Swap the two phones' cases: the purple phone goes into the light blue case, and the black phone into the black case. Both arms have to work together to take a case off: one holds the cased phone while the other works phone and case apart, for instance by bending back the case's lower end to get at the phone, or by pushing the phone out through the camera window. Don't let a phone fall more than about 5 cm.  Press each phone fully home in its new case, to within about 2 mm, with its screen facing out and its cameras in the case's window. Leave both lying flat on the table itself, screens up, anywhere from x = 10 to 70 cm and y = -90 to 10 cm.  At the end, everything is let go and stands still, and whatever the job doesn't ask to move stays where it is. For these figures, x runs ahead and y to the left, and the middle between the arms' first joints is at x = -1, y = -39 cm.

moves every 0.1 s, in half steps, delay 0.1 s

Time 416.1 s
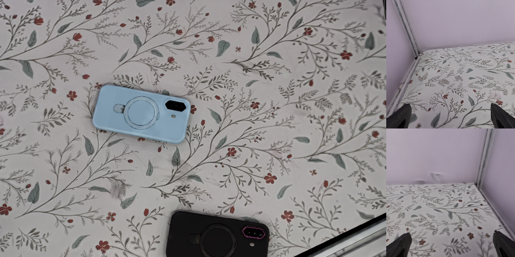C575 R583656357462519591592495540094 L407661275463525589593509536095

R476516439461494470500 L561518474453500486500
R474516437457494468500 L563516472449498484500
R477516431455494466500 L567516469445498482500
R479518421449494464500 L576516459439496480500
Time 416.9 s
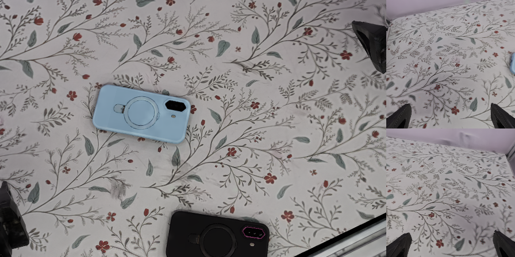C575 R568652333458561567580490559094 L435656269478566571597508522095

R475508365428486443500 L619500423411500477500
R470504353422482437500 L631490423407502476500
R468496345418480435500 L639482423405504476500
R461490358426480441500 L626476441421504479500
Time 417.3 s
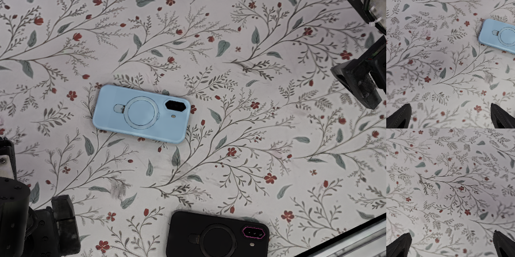C575 R558650317468585542570492571094 L454653266489588546599505514095

R457484374438482450500 L612476454435504481500
R473488411457490464500 L568486463456500490500
R486488439473494477500 L537490469472500495500
R507492464485500485500 L513492472482498497500
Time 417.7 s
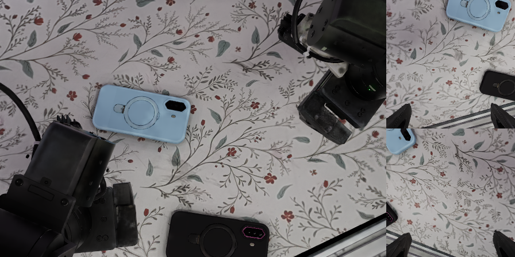C575 R546648301484598512560500580094 L471650264498598521600500509095

R513490480492502490500 L505490478488498498500
R511492486496502494500 L507490486492498498500
R506492488 L506492490494498498500
R504494490 L504492492
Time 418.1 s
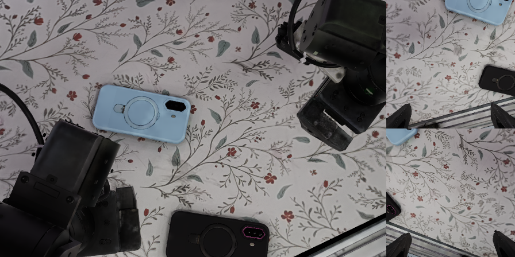C575 R547648300487599510561500579094 L471649262498598518600500509095

R502494490 L504492492
R502494492 L504494494
R500496496 L502498494
L502500496
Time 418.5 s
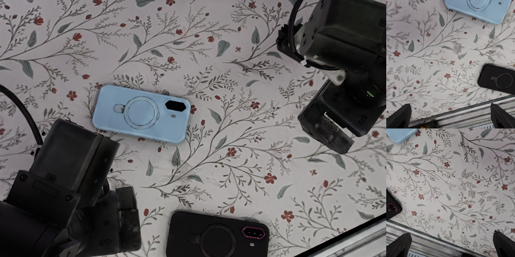C575 R548647299488599510561500579094 L471648261499599517599499510095

hold
hold
hold
hold
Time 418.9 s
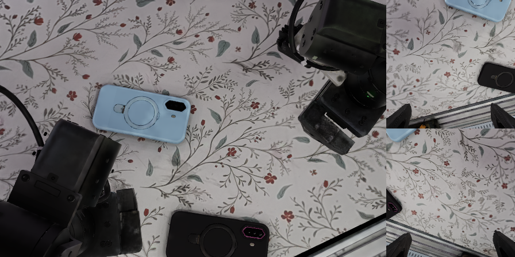C575 R548647299488599509561500579094 L471649261499599516599500510095

hold
R486504487498494500500 L500502504504522500500
R473510473498490500500 L498504504506544498500
R444524440496478496500 L484514495508572498500
R425536413496468492500 L468522487510590498500
R410546392494460490500 L453528476510600498500
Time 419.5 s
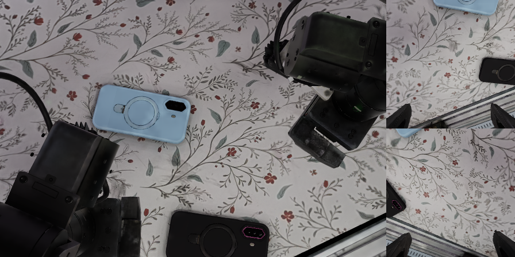C575 R541650291490599507553499585094 L470650259503599515599499487095

R408550384494458488500 L449526476512604496500
R412548385494458488500 L453528478514608497500
R416546387495456486500 L455532476512610496500
R414548391494458490500 L457534476514610497500
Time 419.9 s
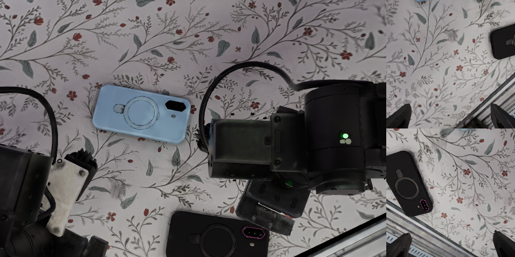C575 R524658272494600503532499595094 L460654255511598514584498446095

R410550396494460494500 L459534474512610494500
R427558423496470498500 L459534472512610494500
R442564446498478502500 L459532470512610494500
R481560477500486496500 L461532468512602494500
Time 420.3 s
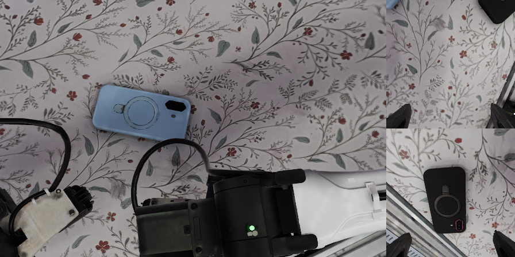C575 R511668257497600500516501599094 L452658252518598510551499414095

R496552496500492496500 L461534466508594492500
R500534502 L469532471504572492500
R506526504 L477530475500554492500
R506518504 L491526474496536492500
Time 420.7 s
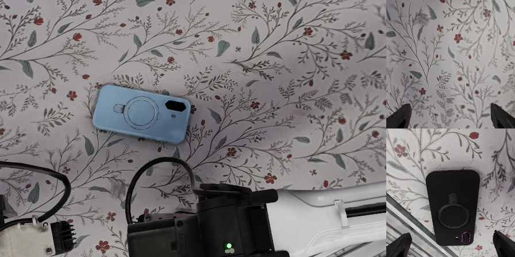C575 R511674256499600500514500599094 L444661251522597508519504402095

R504510504 L501520474494522492500
R502502504 L507516476494514492500
R502502504 L507516476494508492500
R504502504 L507516476492506494500
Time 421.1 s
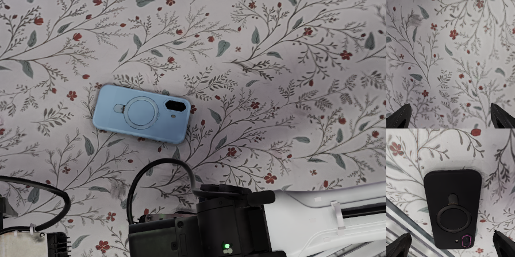C575 R511675256498600500514500599094 L444662251523597507511505401095

R504502504 L507516476492504494500
R504502504 L505512480494502494500
R502498504 L502506488
R500494502 L502502494
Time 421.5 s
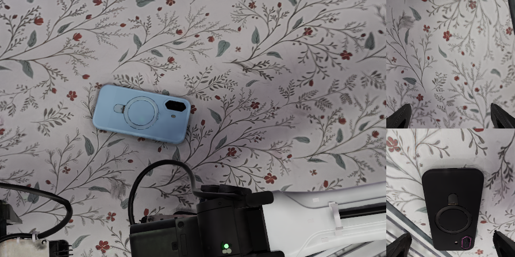C575 R511676256500600500512500599094 L444664248525597504510501400095

R498490502
R498490502
R498488500
R498488500
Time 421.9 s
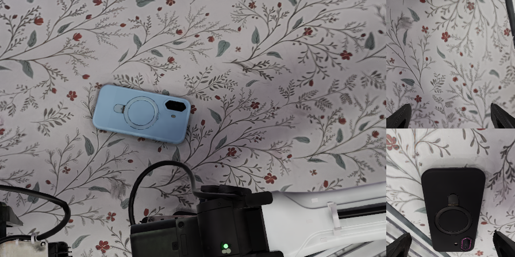C575 R511676256500600500512500599094 L445664248526596503509501400095

R492496500
R486506501500500506500
R486524501500500506500
R488542504
R496550504
R498548504500500500500
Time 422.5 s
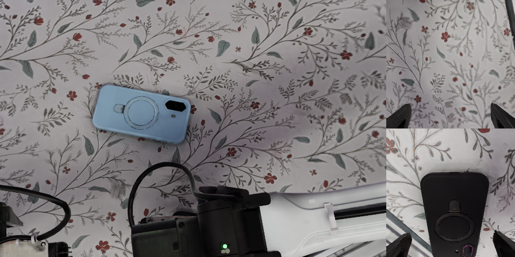C575 R511681256498600500512500599094 L445664248526596503509501400095

R496536504
R498528504500500498500
R500524504
R502520504
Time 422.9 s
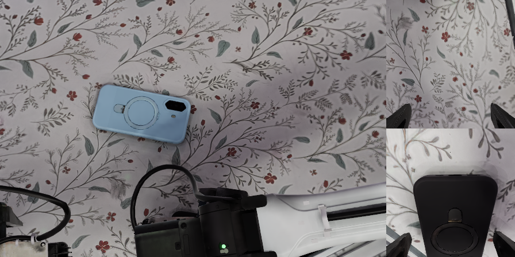C575 R511683256497600500511501599094 L445664248526596504509501400095

R502520506
R504520506
R504520506
R504520506
R504520506
R504520504
R504520502
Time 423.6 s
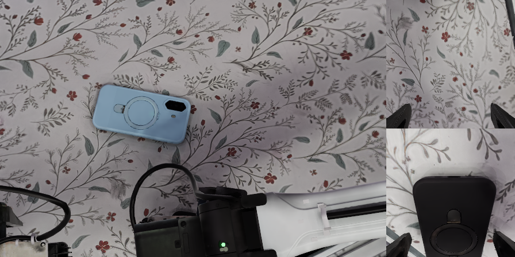C575 R510683256497600499512501599094 L445664248526596504509501400095

R504520500
R504516500
R502508500
hold
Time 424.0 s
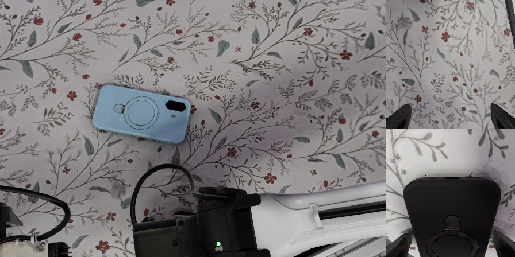C575 R511686256499600500512500599094 L445664248526596504509501400095

hold
hold
R500498498500500502460
R500498498500500500460
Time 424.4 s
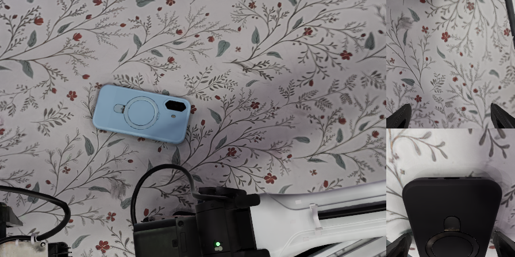C575 R511686257499600500512500599080 L445664248526596504509501400095

R500498498500500502460
R500500500500500500460
R500500500500500500460
R500500500500500500460
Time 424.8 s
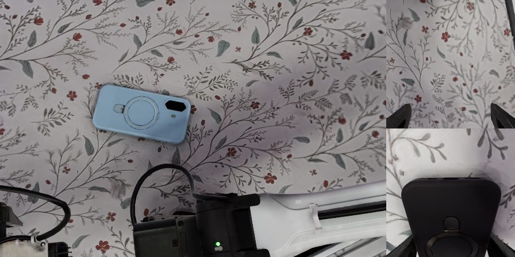C575 R511686257499600500512500599075 L445664248526596504510501400095

hold
R508488504500502498490 L498500500
R516474511500502494490 L496500502500498502500
R521454529498520496490 L510504504500506512500
R522436547496538498490 L524506509501514520500
R533432575496568498490 L568508513505534532500
R542428598496592498490 L601508518510550540500
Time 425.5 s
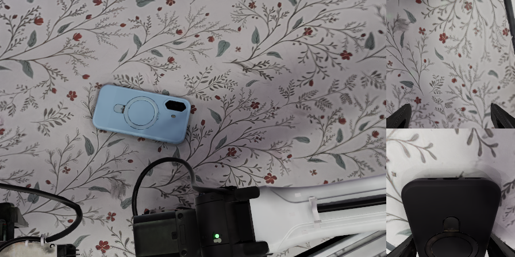C575 R512685261501600498522501597075 L449664247520598500502500400095

R550428604496606498490 L632504513520562545500
R550428598496610502490 L642500509528566543500
R543440578496596504490 L642490515532566541500
R536452559496580506490 L641480525535564537500
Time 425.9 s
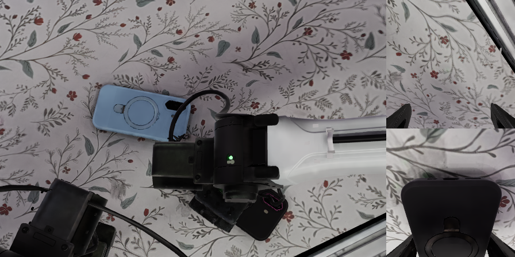C575 R521683279506600497567498575075 L472666243500600502460502408095

R517468535498554510490 L646476550533562535500
R507482516500534510490 L648476562531560535500
R498480502500518510490 L654484560529558535500
R494472498502512510490 L656494550527558533500
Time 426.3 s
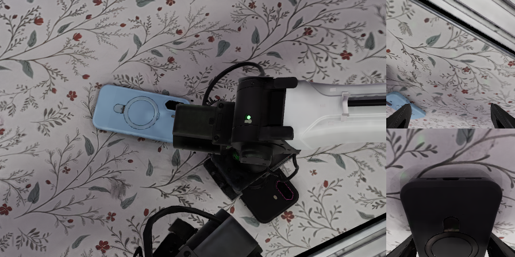C575 R525685283507600494581498559075 L497664249488598516432504427095

R494470498502508508490 L641506539523552529500
R496470498502506508490 L627514539519544523500
R494470500502506508490 L590522556513530517500
R494470498502506508490 L567524571512518510500
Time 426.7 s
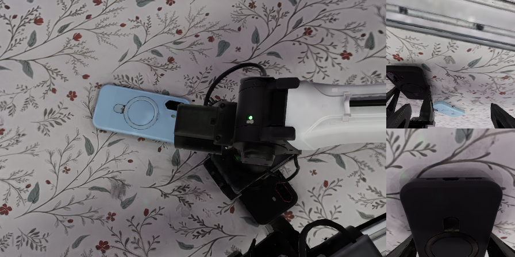C575 R525685283506600494581499558075 L520667254484595526417501444095

R494470498502504508490 L543524574508510506500
R494470498502504508490 L531522571508506504500
R496472500502504508490 L516514557508504504500
R496474500502502506490 L508506542508504504500
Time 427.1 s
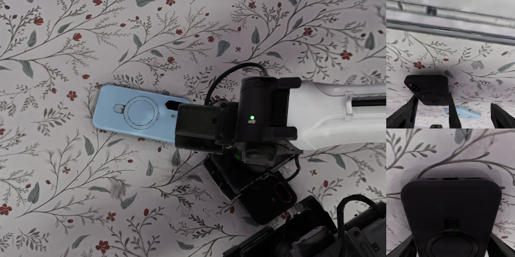C575 R525684283504600494582500557075 L526672262483595527416501446095

R498480500 L507500528506506504500
R498488500 L507494522506506502500
R500494500 L505496522506504502500
L503498520506504504500
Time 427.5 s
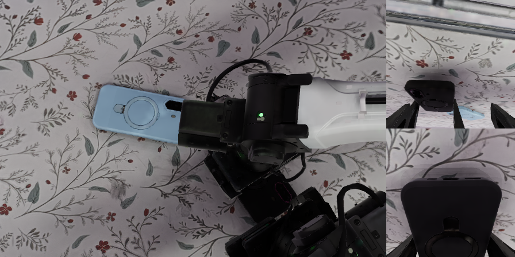C575 R525681283502600494583502556075 L526672263483595528416500446095

L503498520506504504500
L503498520506504502500
L501498516506504502500
L500498512
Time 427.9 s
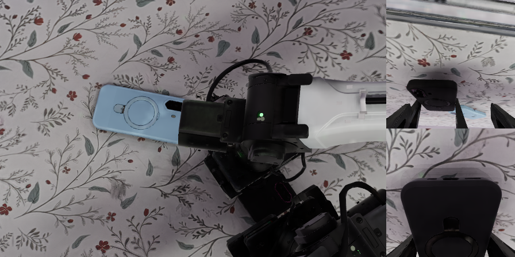C575 R525681283502600494583502556075 L527672264482594529415500447095

L502498508
L504498504
L504500502
L506500502
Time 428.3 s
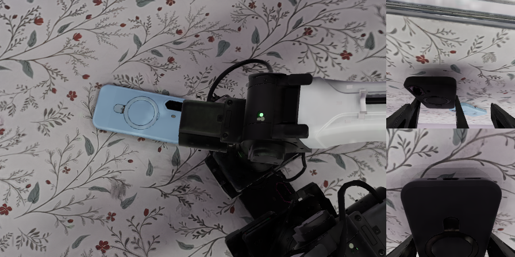C575 R525681283503600494583501556075 L526672265481594530414500448095

L506500502
R496500500 L504500502
hold
R496500500
R496500500
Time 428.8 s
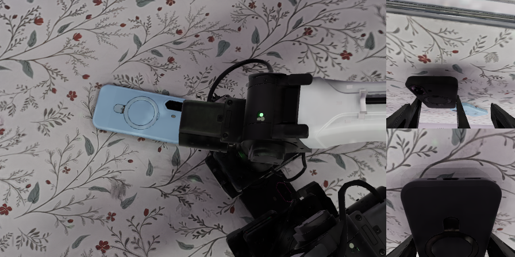C575 R525681283503600494583501556075 L527672265482593531414501448095

R496500500
hold
hold
hold
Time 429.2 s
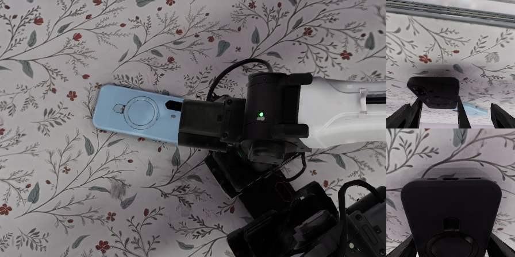C575 R525681283502600494583501556075 L527672266482593531414501448095

hold
L500504502
L500506506
L493514514
L487524520
L485528519500498502500
L483532513
L488532504
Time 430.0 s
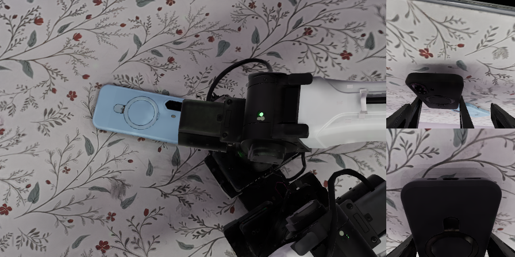C575 R525681283502600494583501556075 L525673269483593531415503447095

L490532500
L490534496
L490536496
L490538494
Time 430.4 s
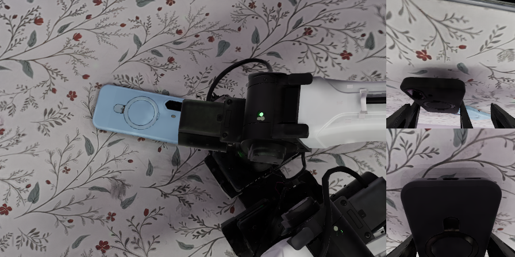C575 R525681283502600494583501556075 L525676269483593531415502447095

L490538494
L488534494
L488532492496500506500
L486528489496500506500
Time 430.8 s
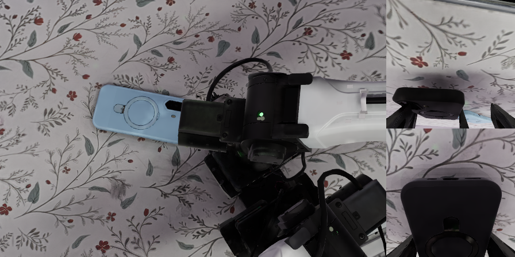C575 R525681284502600496583500556075 L525679270483593533415503447095

R500500496 L487528485494500506500
R500500496 L487528485494500506500
L487526485492500506500
L485524485492500508500
